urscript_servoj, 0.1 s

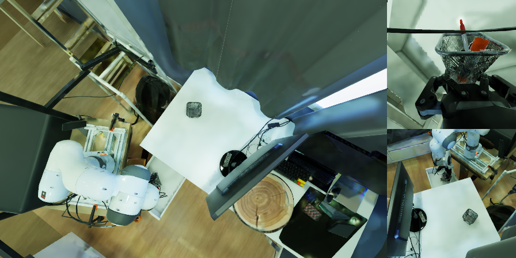R joints -4 66 -13 -134 127 133 98, 246 -63 -175, 23 37 -90, -81 -43 -39, 75. Camera 543 128 1143, -2 16 -99, 99 13 0
servoj([-0.0744, 1.1569, -0.2313, -2.3469, 2.2159, 2.3221, 1.7133])
rq_move(38)

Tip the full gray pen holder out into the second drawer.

servoj([-0.1575, 1.1348, -0.2429, -2.3354, 1.9852, 2.2960, 1.9019])
rq_move(156)
